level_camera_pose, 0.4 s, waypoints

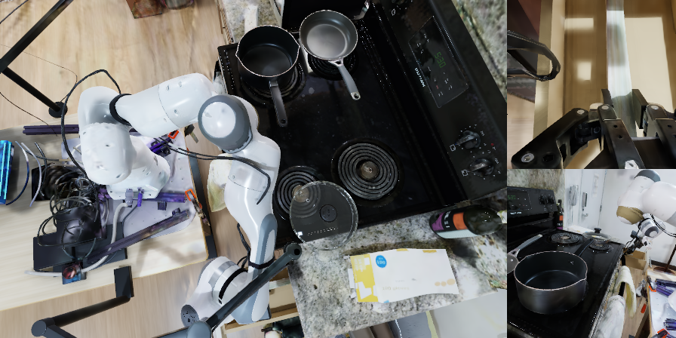R 39 1022 -100, 55 83 13, 22 1 -98, 25. Camera 961, 0 96 29, 100 0 0
R510756225555583513522501402025

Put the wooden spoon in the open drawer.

R510766221558580514523500403000
